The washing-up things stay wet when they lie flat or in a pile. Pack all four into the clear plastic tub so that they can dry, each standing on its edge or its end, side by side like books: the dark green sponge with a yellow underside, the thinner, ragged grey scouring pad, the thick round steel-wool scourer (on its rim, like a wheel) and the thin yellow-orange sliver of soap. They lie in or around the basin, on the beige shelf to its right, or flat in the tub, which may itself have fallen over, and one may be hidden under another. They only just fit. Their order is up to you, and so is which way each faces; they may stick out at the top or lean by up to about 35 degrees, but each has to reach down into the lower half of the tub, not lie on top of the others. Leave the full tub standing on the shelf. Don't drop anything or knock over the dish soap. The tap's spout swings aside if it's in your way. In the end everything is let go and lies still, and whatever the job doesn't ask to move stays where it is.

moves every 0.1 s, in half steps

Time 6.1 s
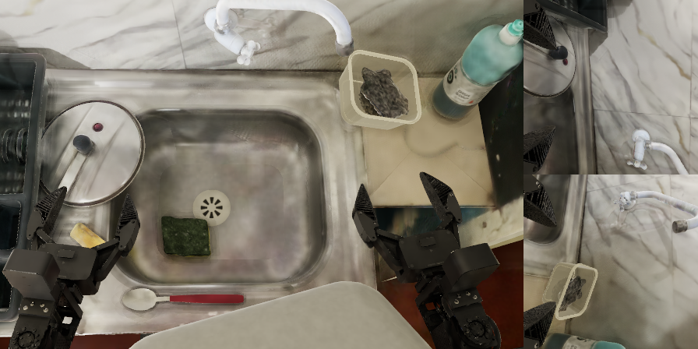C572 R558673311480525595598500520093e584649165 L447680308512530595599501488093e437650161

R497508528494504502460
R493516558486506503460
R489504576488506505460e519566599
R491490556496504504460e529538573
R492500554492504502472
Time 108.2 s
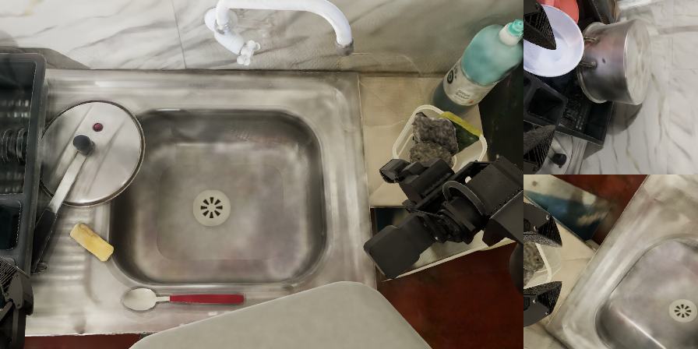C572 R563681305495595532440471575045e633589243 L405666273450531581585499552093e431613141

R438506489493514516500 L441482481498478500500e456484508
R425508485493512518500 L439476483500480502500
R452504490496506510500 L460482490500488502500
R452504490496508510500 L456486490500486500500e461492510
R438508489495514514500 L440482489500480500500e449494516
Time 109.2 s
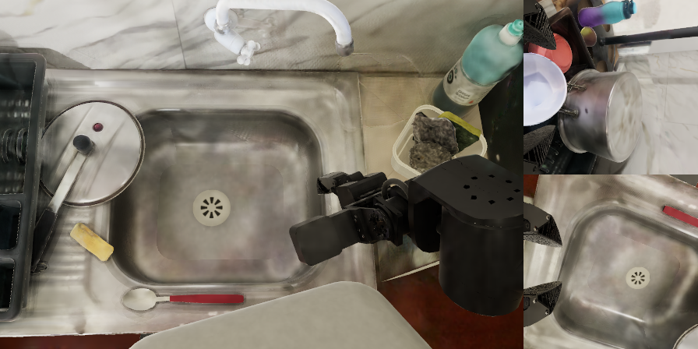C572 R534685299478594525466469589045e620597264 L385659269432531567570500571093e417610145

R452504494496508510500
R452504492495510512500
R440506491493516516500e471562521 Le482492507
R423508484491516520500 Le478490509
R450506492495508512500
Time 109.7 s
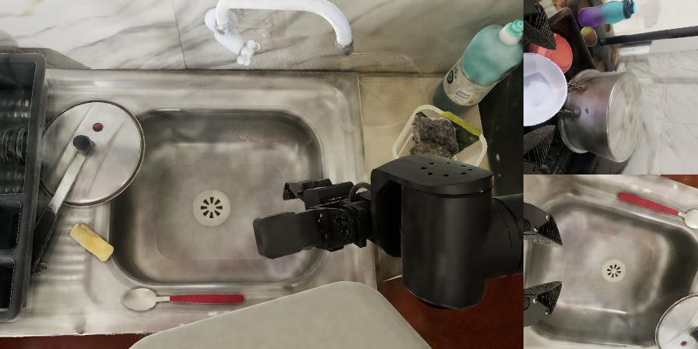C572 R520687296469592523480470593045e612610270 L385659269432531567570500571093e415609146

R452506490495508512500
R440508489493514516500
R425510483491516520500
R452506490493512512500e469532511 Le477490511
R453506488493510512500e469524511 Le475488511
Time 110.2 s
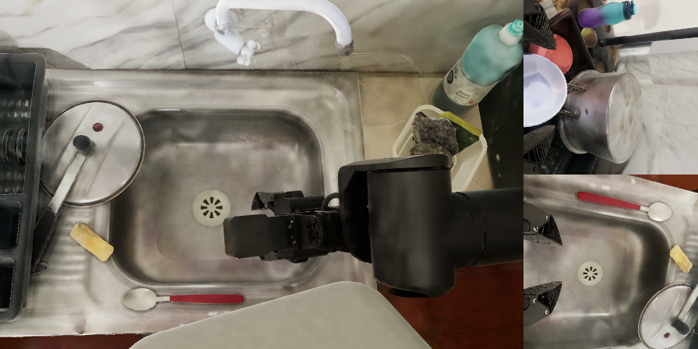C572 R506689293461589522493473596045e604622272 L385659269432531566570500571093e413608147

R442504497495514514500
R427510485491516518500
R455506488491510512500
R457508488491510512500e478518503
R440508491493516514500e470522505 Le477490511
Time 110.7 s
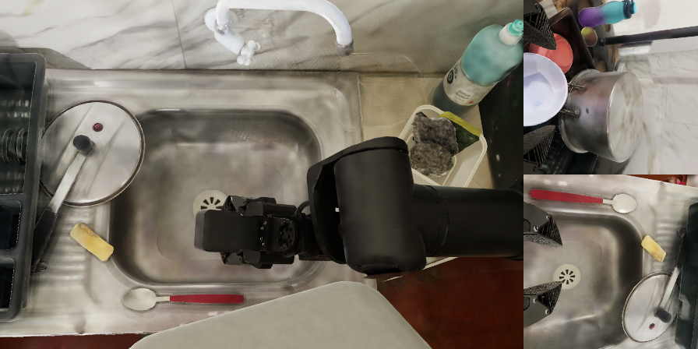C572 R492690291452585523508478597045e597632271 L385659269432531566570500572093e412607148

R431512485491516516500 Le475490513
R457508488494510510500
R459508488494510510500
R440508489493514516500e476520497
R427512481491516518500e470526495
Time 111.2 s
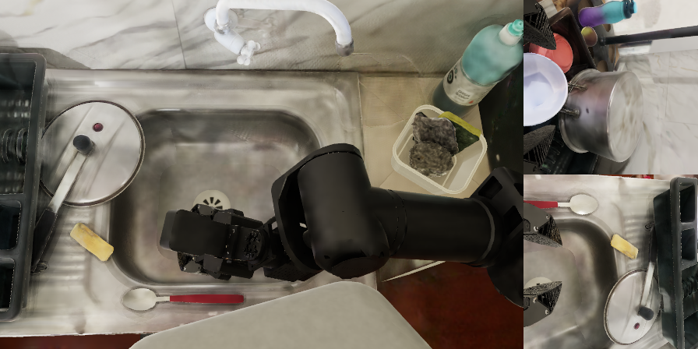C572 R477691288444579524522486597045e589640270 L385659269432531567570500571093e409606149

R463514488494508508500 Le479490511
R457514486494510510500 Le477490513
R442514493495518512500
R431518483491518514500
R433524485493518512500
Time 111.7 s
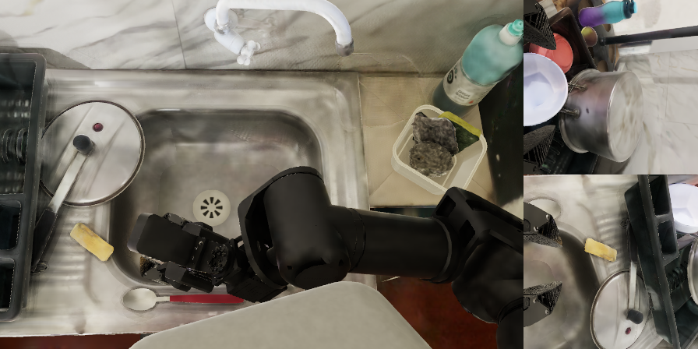C572 R464693286440575528534493594045e581647267 L385659269432531567570500571093e407605150

R434530491496520510500
R439528487494520508500 Le479492513
R464520490496512506500 Le477490513
R470516495498510504500
R472518501498512502500
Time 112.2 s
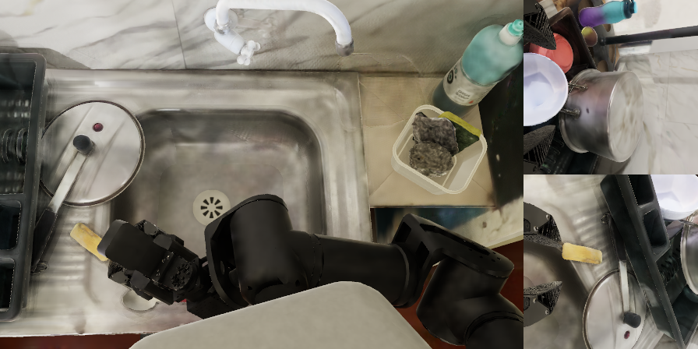C572 R451699286440571536549498587045e571655261 L385659269432531567570500571093e405604152

R470518495498510502500
R478516497498508502500
R482514495498508502500 Le481492513
R484510499500506500500 Le479492515
R486510497500504500500e488498505
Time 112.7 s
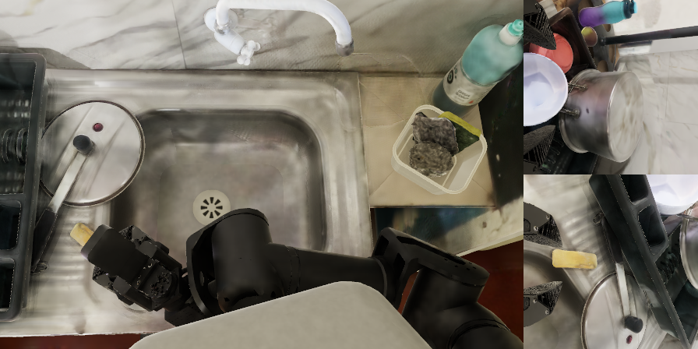C572 R446701285441571539555499584045e565658257 L385659269432531567570500571093e403603153

R486508499500506502500e490496508
R488510499
R488508497498504500500
R494504500 Le485494511
Le488494509
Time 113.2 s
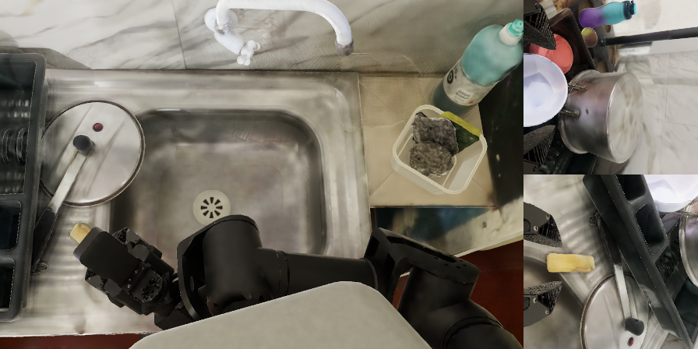C572 R444703285442571541558500582045e563658258 L385659269432531566570500572093e401602154

hold
hold
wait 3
R496504502
R494510504
R494514502
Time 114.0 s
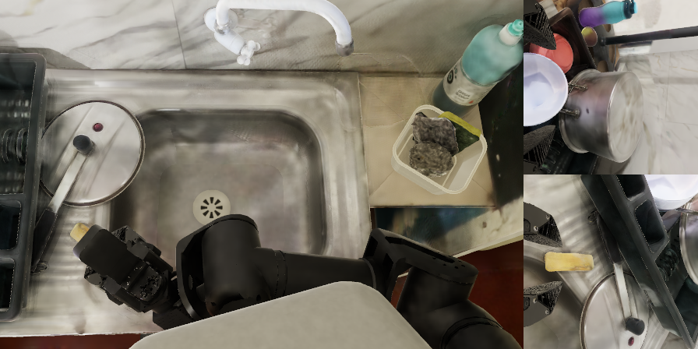C572 R443704286442570541558500581045e562658258 L385659269432531567570500571093e401602155

R494516500
R494516500
R494516500
R494514500e498492510
R494514500e497492512
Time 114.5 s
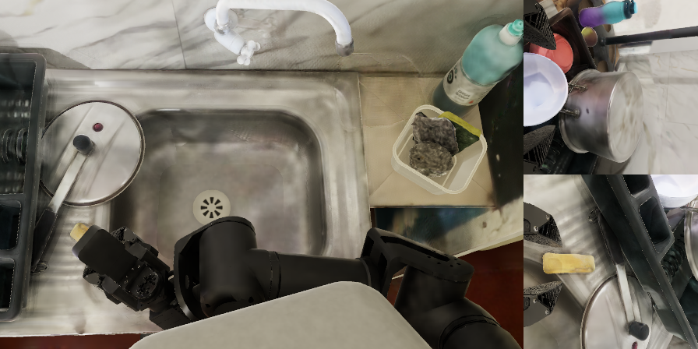C572 R441707287442570541558501581045e561657258 L385659269432531567570500571093e401602155

R496516502
R496516502
R494514500
R494514502
R494514500
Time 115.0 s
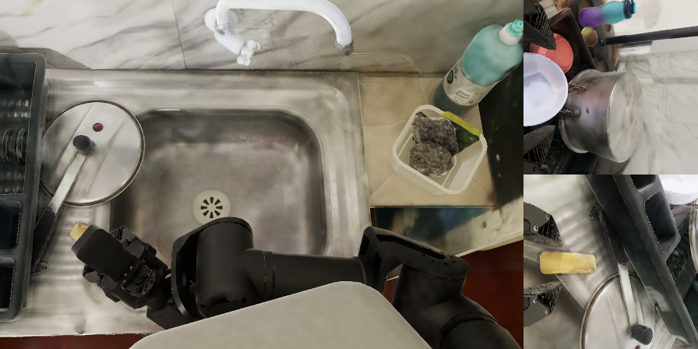C572 R440711288442570541558501581045e561657259 L385659269432531567570500571093e401602155

R498508500
R498504498
hold
hold
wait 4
R500500498502500500460
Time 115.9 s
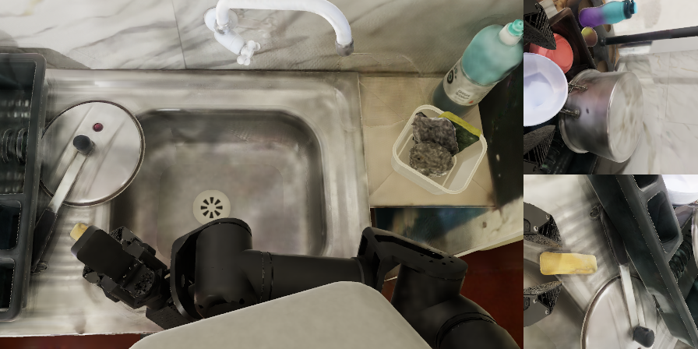C572 R440712288442570541558500582041e560657259 L385659269432531567570500571093e401602155

R500500500502500500460
R500500498500500500464
R502500500500500498472
R502500500500500500472
R500500500500500500472
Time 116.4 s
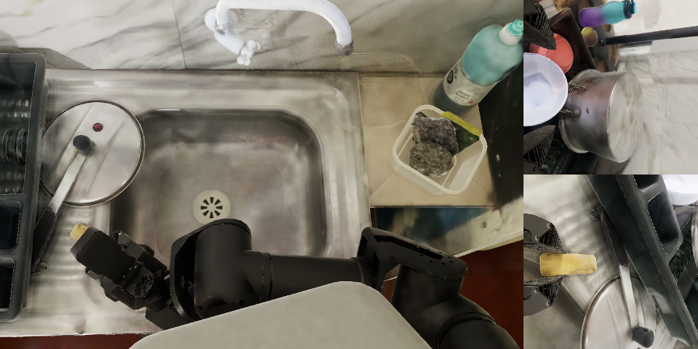C572 R440712287442570541558500582029e560657259 L385659269432531567570500571093e401602155

hold
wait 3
R522472503500496494504
R544444506500492490500
R555440523505490488500
R561458529507488486500
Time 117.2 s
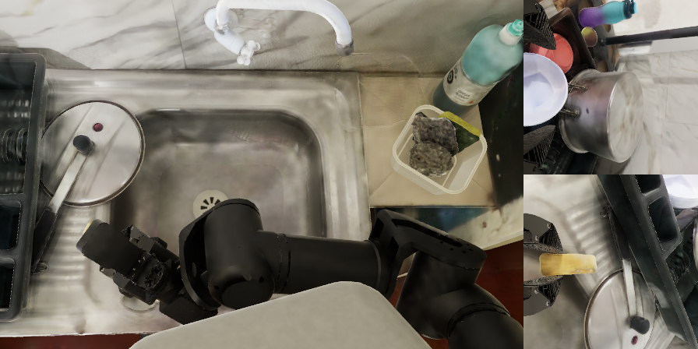C572 R449704288446575537552495585029e564653264 L385659269432531567570500571093e401602155

R551474524505490486500
R553480526505490486500
R561486525505488484500
R571490531507486480500
R567488529505486480500
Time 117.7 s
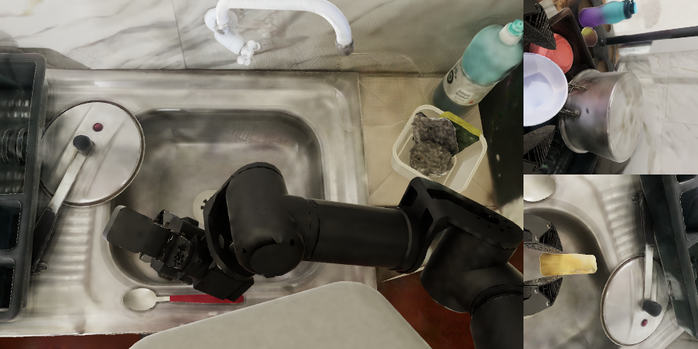C572 R465702293455582534540485590029e571645271 L385659269432531567570500571093e401602155

R567486531505486482500
R567488531505486482500
R569490529507486482500e534438536
R569488529507486482500e534430538
R573490529507484478500
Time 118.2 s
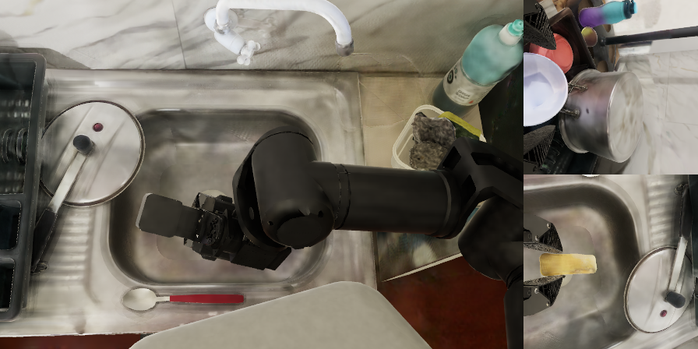C572 R483700299464588532524476594029e579632279 L385659269432531567570500571093e401602155

R571490527505484478500
R569488525505484480500
R567486525505486480500e525428523
R567482523505486480500e523418523
R571478523507484478500
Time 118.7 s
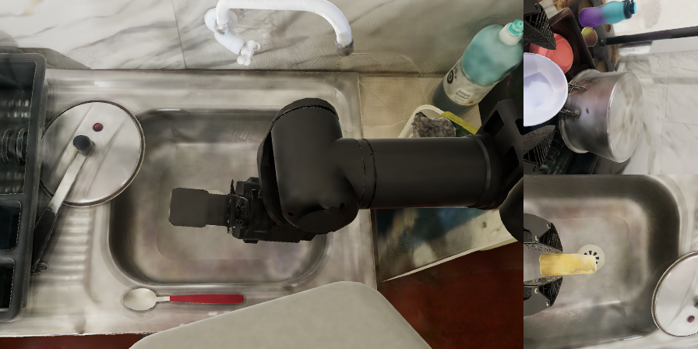C572 R500697304477593530506471595029e585616284 L385659269432531567570500571093e401602155

R565478521507484480500
R561476517505484480500
R565472517505484478500e514416509
R557474515507486480500e510412508
R563472519507486480500
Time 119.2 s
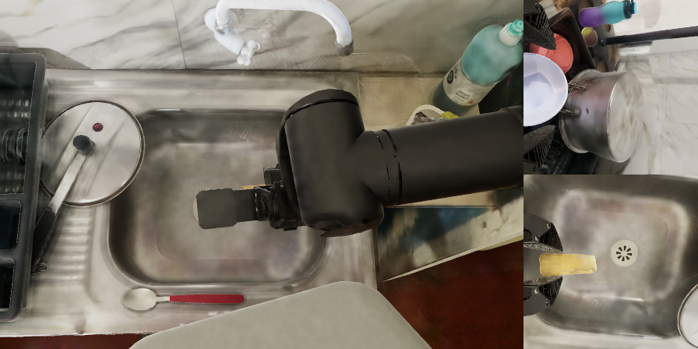C572 R515692307489594531487468594029e588599285 L385659269432531567570500571093e401602155

R569472515505484478500
R561472517507486480500
R559472513505484480500e504416490
R565472513505484478500e503404486
R567470519507486478500
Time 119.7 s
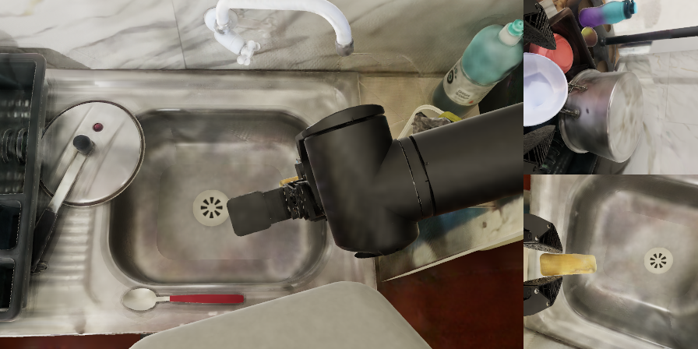C572 R531685310502594534469468590029e590581283 L385659269432531567570500571093e401602155

R563472513505484478500
R565470513505484478500
R561474513505486480500
R563474513505486480500
R570472511503484478500e499430468
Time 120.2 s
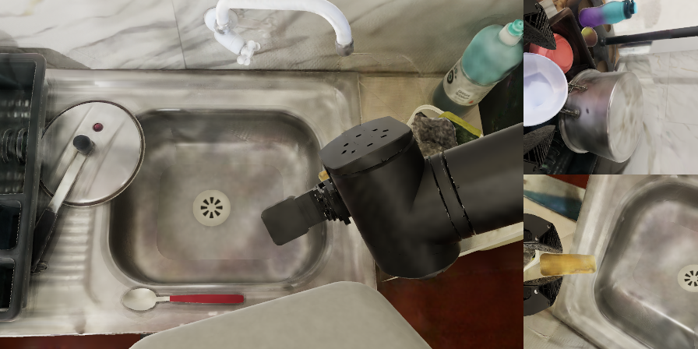C572 R546679313513592538451473583029e591566278 L385659269432531567570500571093e401602155

R564474511503486480500e497438470
R565474513505486478500
R570478511505484476500
R560482509505486480500
R564486509503486478500
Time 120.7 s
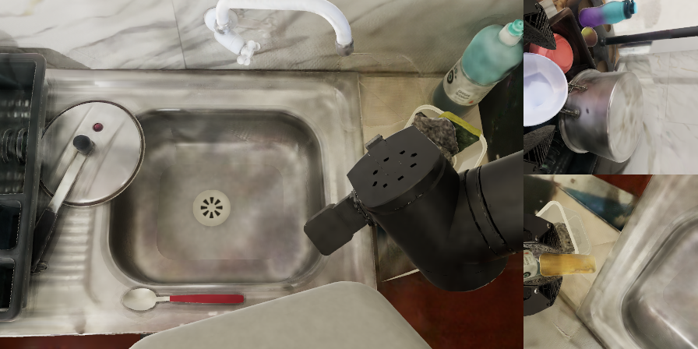C572 R561674316524587544436480574029e590554271 L385659269432531567570500571093e401602155

R570490511503482474500
R558492509503488480500
R554498504503488482500
R552500508503486480500
R554504504503488480500
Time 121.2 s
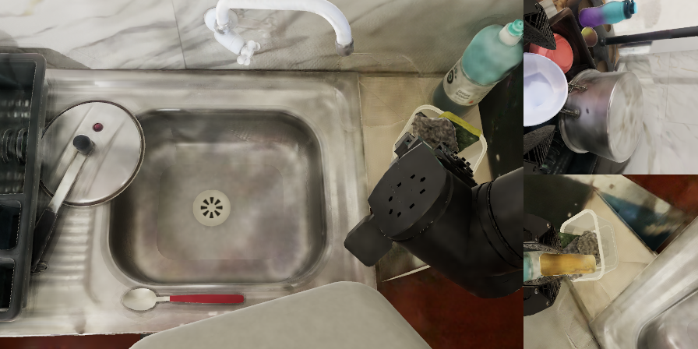C572 R574673319532580551424490564029e584548269 L385659269432531567570500571093e401602155

R532502503503492488500
R526502501500494490500
R526500503500494490500e500502502
R526502501500494490500e504504502
R524504499500496494500
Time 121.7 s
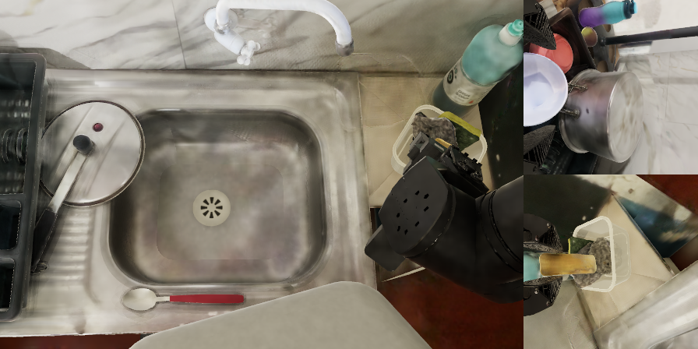C572 R581673320536576554420496559029e582548270 L385659269432531567570500571093e401602155

R520502499500496494500
R518500501500496494500
R516500503500496494500
R516502501500496494500
R510502500500496496500
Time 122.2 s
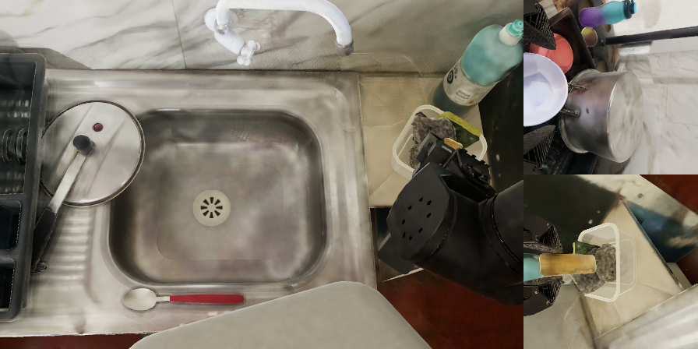C572 R585673321537574556417499556029e580548271 L385659269432531567570500571093e401602155

R506500498e510506502
Re512506501
R504502496
hold
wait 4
R500528502
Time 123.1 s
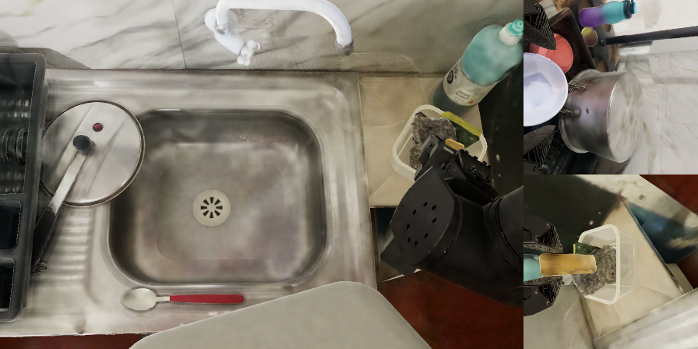C572 R585674321538574556417500556029e581550272 L385659269432531567570500571093e401602155

R502558502
R498572500
R496564500
R496548502
R496538502
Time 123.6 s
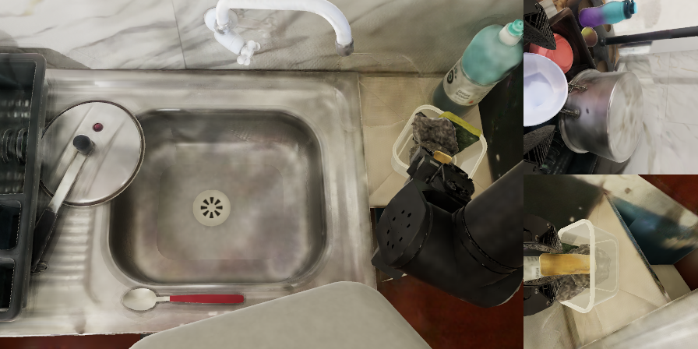C572 R586688321538574556417500556029e581564281 L385659269432531567570500571093e401602155

R496532504
R496528504
R496522504
R496518502
R496516504e508524506
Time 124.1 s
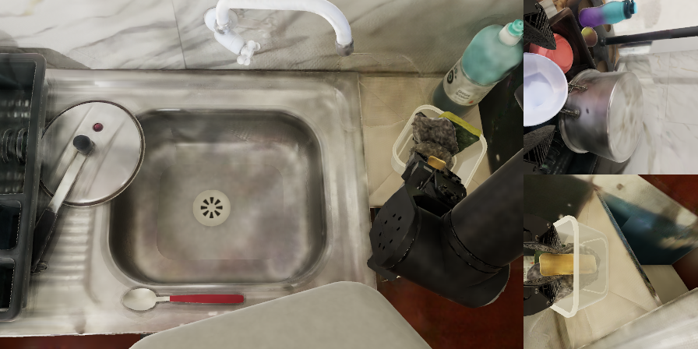C572 R586694321538574556417500556029e581570283 L385659269432531567570500571093e401602155

R496516504
R500516502
R500514502
R498508504
R498502504
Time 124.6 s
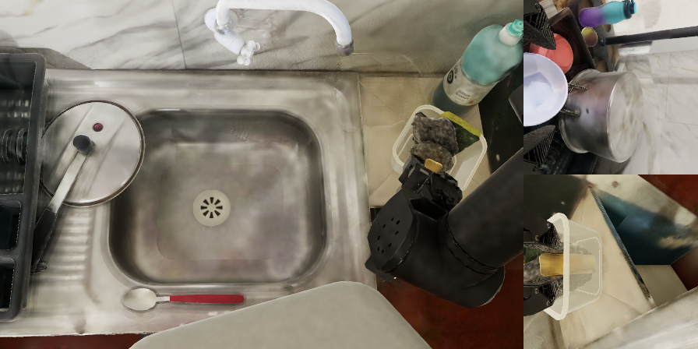C572 R586697321538574555417500556029e582574284 L385659269432531567570500571093e401602155

R496498504
R496498504
R498498504
R498500504
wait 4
R498500500500500498514
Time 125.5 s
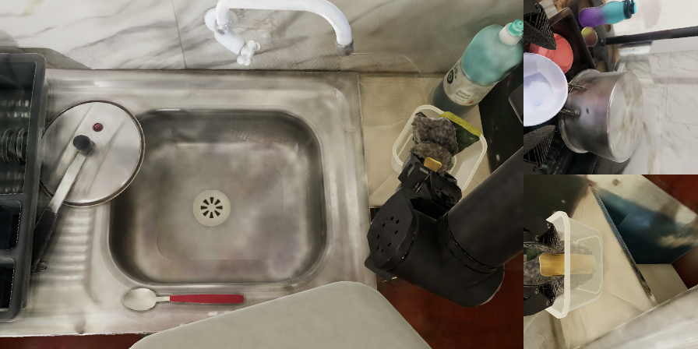C572 R586697322538574556417500556030e582574284 L385659269432531567570500571093e401602155

R500500500500500498514
R500500498500500500511
hold
hold
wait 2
R496486494
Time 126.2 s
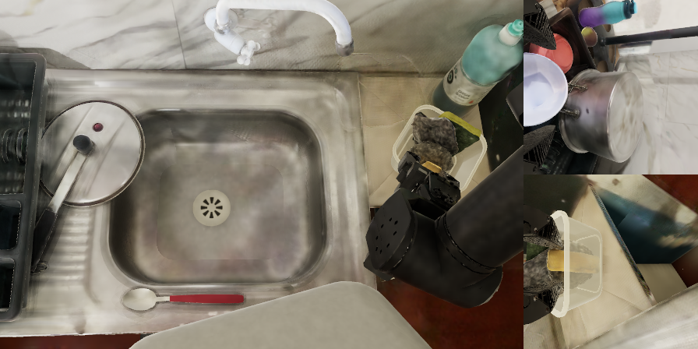C572 R585697322538574556417500556042e582574284 L385659269432531567570500571093e401602155

R493472488
R479440475
R472416465
R464404460
R464400460
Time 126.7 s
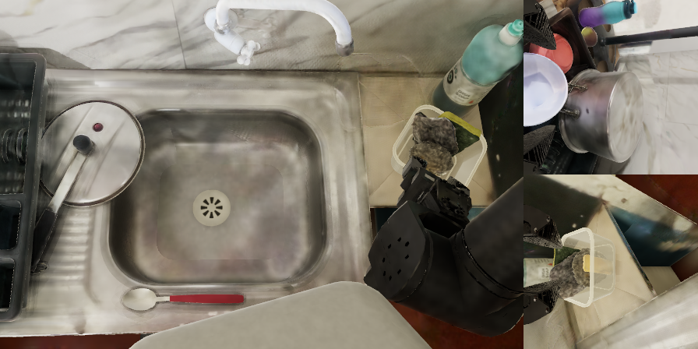C572 R581679313539574555417501556042e582560278 L385659269432531567570500571093e401602155

R462398460
R462398462
R475438481
R486476499
hold
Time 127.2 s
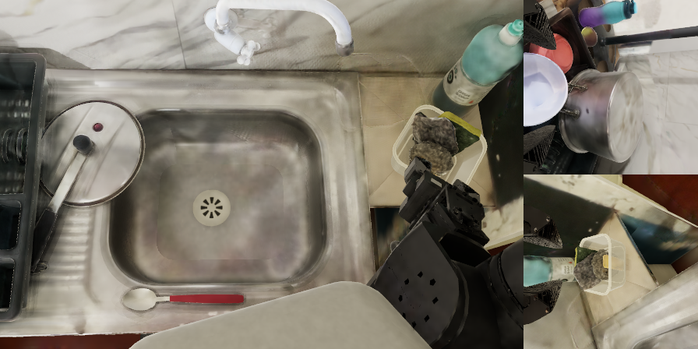C572 R576664307538574556417500556042e583546268 L385659269432531567570500571093e401602155

hold
hold
hold
hold
hold
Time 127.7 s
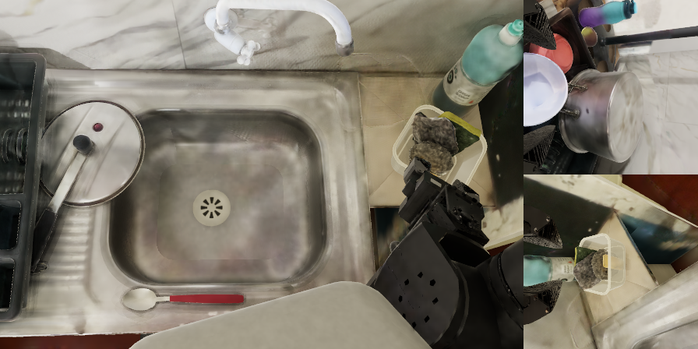C572 R576664307538574556417500556042e583546268 L385659269432531567570500571093e401602155

hold
hold
hold
hold
hold
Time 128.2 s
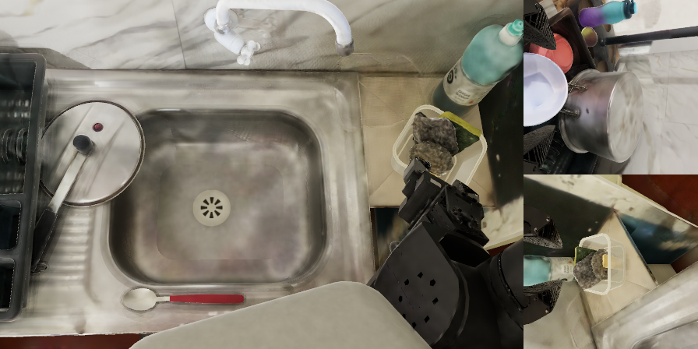C572 R576664307538574556417500556042e583546268 L385659269432531567570500571093e401602155

hold
hold
hold
hold
hold
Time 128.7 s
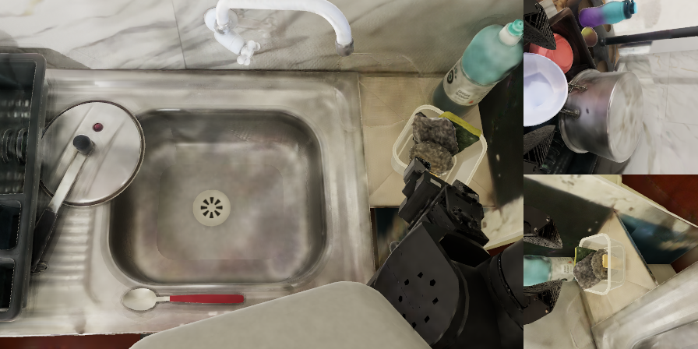C572 R576664307538574556417500556042e583546268 L385659269432531567570500571093e401602155

done
